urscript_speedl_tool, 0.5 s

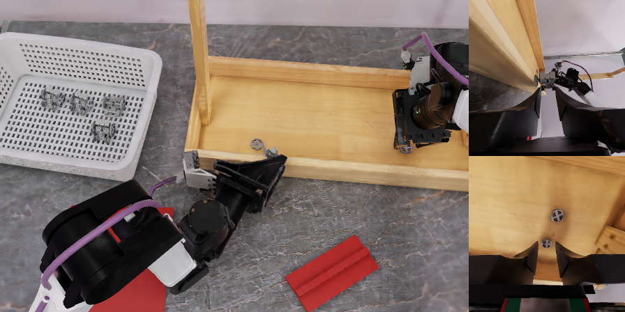R 333 814 471, -3 92 40, 100 0 8, 38. L 71 762 391, 47 1 88, 2 -100 0, 31. Camera 841, 0 88 47, 100 0 0

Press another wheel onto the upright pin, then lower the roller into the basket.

speedl(in_tool([-0.005, 0.001, 0.000, 0.00, -0.01, 0.01]), a=5) # right
rq_move(137) # right
speedl(in_tool([-0.001, 0.002, 0.000, -0.01, 0.01, 0.00]), a=5) # left
rq_move(254) # left
